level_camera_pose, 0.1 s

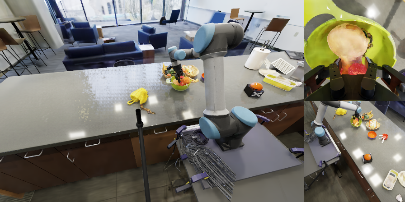R 272 631 961, 36 91 -22, 52 0 85, 50. Camera 721, 0 68 73, 100 0 0
R568658490536591478552500585050

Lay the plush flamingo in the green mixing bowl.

R566652493536591477552501585055
